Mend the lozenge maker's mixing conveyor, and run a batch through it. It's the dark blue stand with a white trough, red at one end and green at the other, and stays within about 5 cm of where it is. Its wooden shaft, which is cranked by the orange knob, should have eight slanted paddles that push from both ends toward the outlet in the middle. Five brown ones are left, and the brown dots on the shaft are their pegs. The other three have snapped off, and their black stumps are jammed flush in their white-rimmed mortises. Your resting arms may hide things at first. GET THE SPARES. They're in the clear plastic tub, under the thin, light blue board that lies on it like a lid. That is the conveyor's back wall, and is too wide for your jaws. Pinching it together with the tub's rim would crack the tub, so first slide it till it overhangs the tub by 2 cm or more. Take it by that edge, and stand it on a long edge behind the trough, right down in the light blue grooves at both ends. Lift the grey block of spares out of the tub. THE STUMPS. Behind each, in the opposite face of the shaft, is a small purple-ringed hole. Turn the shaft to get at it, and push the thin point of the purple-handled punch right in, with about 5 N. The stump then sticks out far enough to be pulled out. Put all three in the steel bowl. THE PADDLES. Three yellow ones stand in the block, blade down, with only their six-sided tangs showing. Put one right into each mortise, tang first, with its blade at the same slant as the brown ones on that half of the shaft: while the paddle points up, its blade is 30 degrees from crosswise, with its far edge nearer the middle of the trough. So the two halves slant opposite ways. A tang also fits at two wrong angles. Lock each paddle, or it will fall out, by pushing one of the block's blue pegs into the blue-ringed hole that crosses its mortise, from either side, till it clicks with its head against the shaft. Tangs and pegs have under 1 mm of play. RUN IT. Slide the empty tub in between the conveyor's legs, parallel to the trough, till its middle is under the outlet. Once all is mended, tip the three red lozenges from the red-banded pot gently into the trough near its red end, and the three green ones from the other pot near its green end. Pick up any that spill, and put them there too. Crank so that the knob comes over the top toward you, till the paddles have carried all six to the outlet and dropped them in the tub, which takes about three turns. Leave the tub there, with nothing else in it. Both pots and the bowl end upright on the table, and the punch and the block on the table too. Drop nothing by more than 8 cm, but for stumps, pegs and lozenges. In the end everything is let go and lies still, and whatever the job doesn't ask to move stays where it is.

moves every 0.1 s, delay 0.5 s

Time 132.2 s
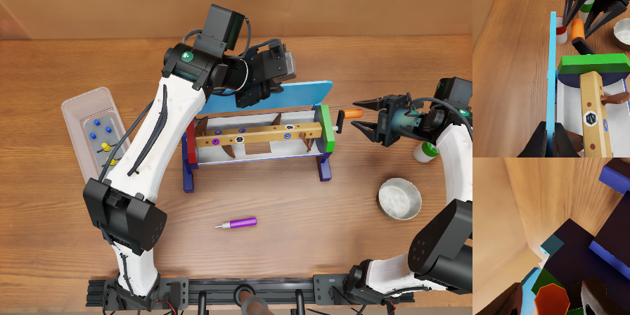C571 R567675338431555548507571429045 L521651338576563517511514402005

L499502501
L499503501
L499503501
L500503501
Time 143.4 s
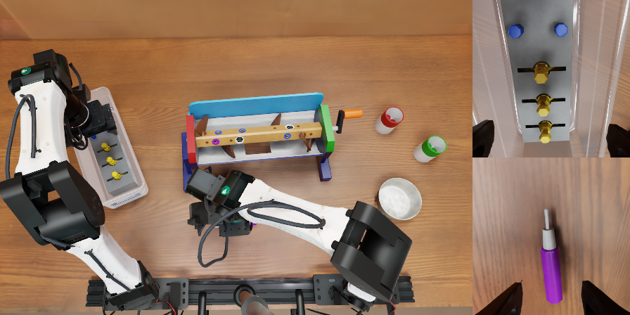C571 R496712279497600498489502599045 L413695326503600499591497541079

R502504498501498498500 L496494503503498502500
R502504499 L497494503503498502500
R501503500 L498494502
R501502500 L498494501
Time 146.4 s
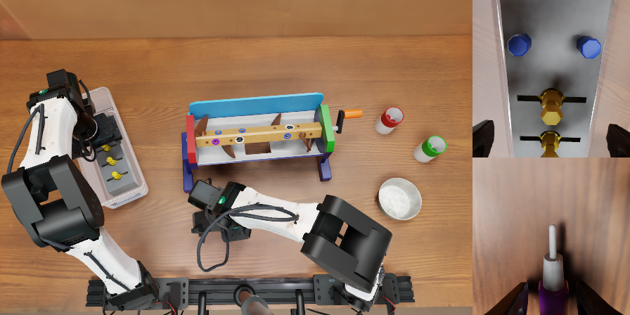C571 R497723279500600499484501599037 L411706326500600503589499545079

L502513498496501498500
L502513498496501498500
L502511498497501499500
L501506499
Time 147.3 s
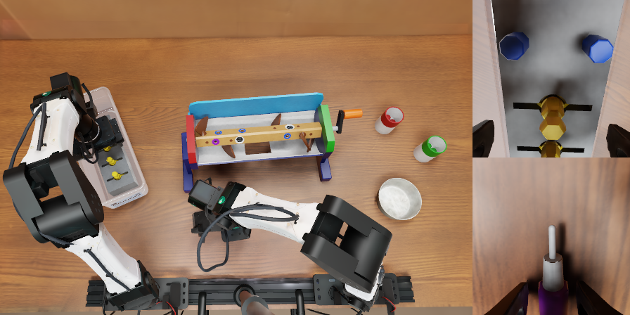C571 R497723279500600499484501599037 L411710325501600501589499545079

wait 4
R500499500500500500471 L501504500
R500499500500500500471 L502507500
R500499500500500500489 L502509499
R500499500500500500491 L501509499
R493475504502501503491 L500509499499500499496
R486450508503501507491 L500509499
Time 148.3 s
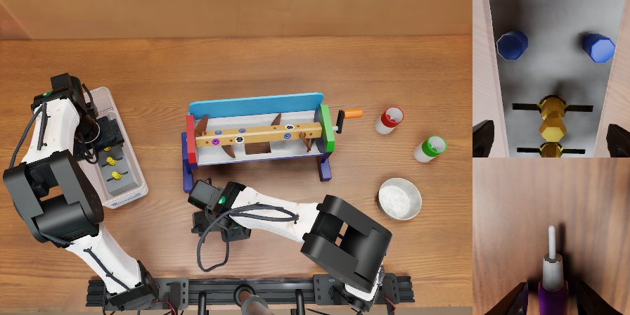C571 R497723279500600499484501599028 L411710325501600500590499544079

R485437512504507512490 L501507499
R488432515504514517490 L501503499
R500440510500525520490 L500502499499499500482
R509450505495533522490 L500501498499499500482
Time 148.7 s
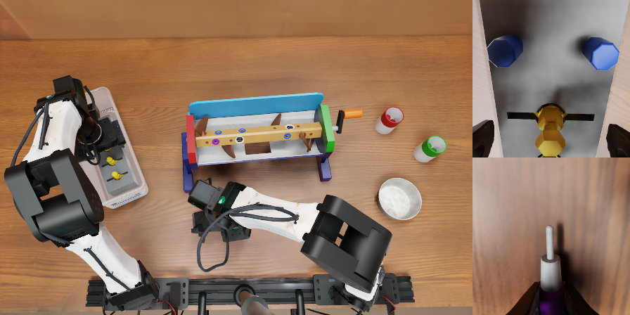C571 R497723279501600499484501599018 L411713326500600501590499544078

R511452501492539526490 L500501499500499500487
R507453500491541528490 L500501499500499499487
R503451500490543530490 L500501499500499499487
R503451501489543531490
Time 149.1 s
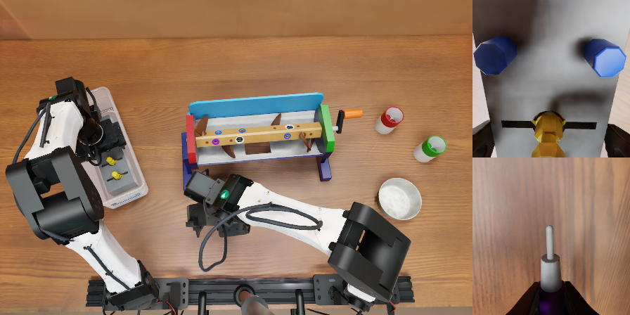C571 R494708281492600503490496599018 L412715326501600500590499544074

R504453501486542532490
R506455502484541532490
R506460502481539533490
R506463502480537534490
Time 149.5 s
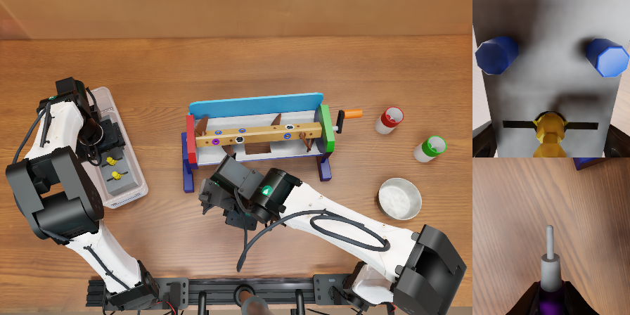C571 R496691284464593510531502595018 L411715326500600500590500544072

R506467502477533535490
R507469502476530536490
R507473502474527537490
R507476501473524538490
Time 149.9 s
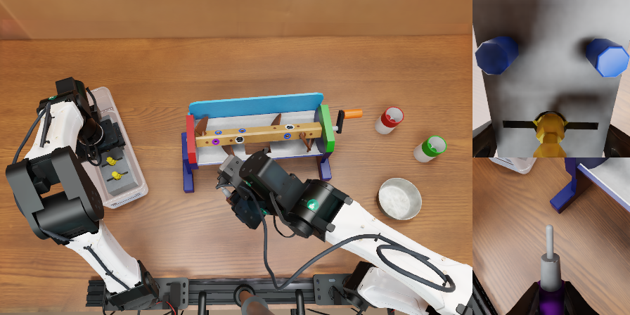C571 R496675287440576523561526575018 L411715326500600500590500544072

R507479502471521539490
R507482502470518540490
R505485501469516540490
R503488499469514541490
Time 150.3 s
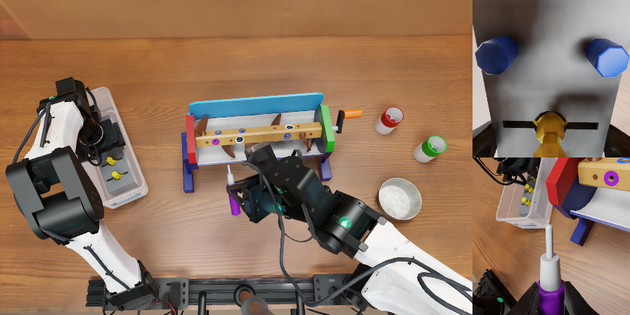C571 R495665289424556533565557551018 L411715326500600500590500544072

R503492502468514540490
R505495506467515540490
R506501507474512527490
R506508507481509514490
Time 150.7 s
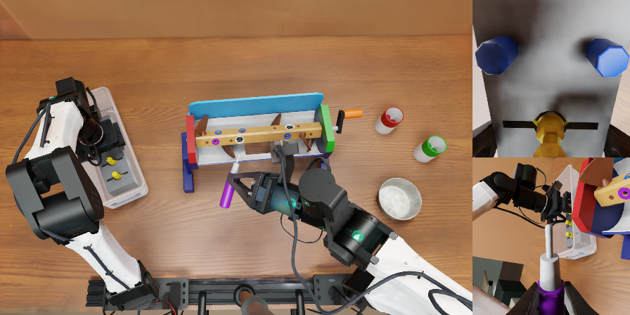C571 R496654292413524543535591521018 L411715326500600500590500544072

R506508505489506505490
R505503502494503503490
R504503501497502502490
R503502500
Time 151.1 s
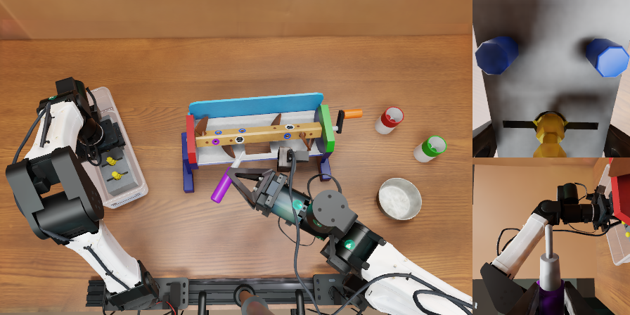C571 R495649292413499550496600495018 L411715326500600500590500544072

R503502500
R502500499
R502498499
R501498499
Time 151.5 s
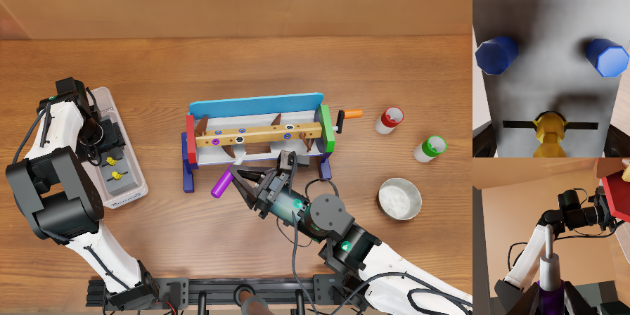C571 R496650294415500553492599487018 L411715326500600500590500544072

R500498499
hold
hold
L499477507503500501490
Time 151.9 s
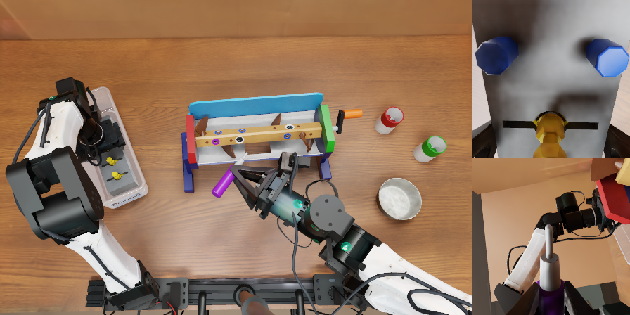C571 R496652294416501554491598485018 L411715326500600500590500544072

L497454516506500503490
L497441518507500503490
L496433524510501504490
L495430525513501505490
L497429520512501505490
L499430517511501504490
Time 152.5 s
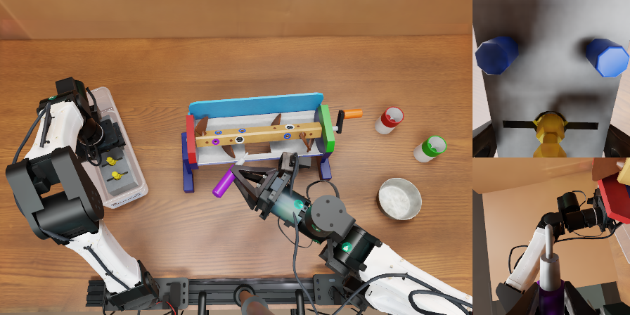C571 R496651294416500554491598485018 L412714324502600497590500544072

L499429517512501504490
L496429514513500505490
L495430509512499504490
L493444489511493504490
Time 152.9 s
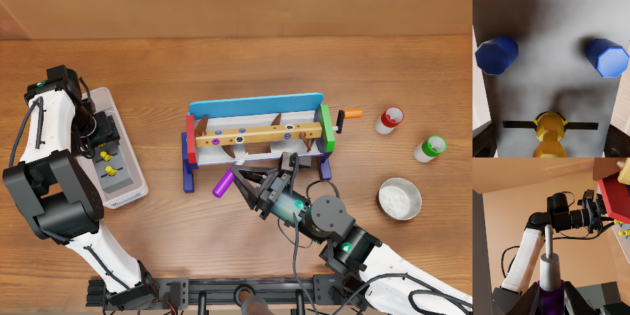C571 R496651294416500554490598485018 L411704325502600495590500544072

L489459472510487504490
L486468458508483503490
L486470456508481504490
L484471463509480505490
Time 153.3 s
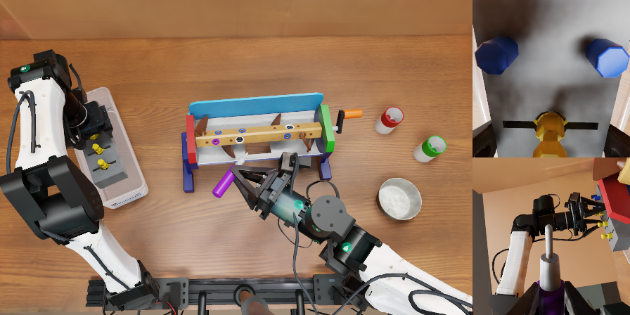C571 R496651294416500554490598485018 L411691325502600494590501544072

L484473465509479505490
L480474464508476505490
L478475463508473506490
L474476461508469506490
